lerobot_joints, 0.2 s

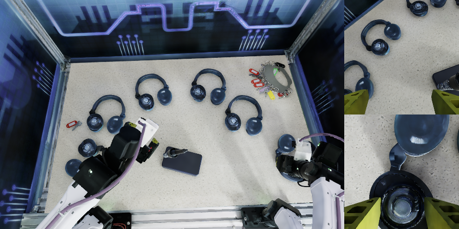R joints -34 58 32 -45 -11 -20, 187 -397 63, 37 -3 -93, -19 -98 -5, 44. L joints -38 62 60 -42 -12 8, 270 137 235, 68 -27 -69, -57 -79 -25, 68. Camera 38 42 917, 40 0 -92, -4 -100 -1
{"right_j1.pos": -33.6, "right_j2.pos": 57.6, "right_j3.pos": 32.0, "right_j4.pos": -45.2, "right_j5.pos": -10.6, "right_j6.pos": -20.0, "right_grip.pos": 47, "left_j1.pos": -38.2, "left_j2.pos": 62.2, "left_j3.pos": 60.0, "left_j4.pos": -41.8, "left_j5.pos": -11.9, "left_j6.pos": 8.2, "left_grip.pos": 73}

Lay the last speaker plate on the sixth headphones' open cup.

{"right_j1.pos": -40.1, "right_j2.pos": 65.5, "right_j3.pos": 38.9, "right_j4.pos": -38.2, "right_j5.pos": -13.4, "right_j6.pos": -23.4, "right_grip.pos": 21, "left_j1.pos": -38.1, "left_j2.pos": 62.2, "left_j3.pos": 60.1, "left_j4.pos": -42.0, "left_j5.pos": -11.9, "left_j6.pos": 8.2, "left_grip.pos": 74}
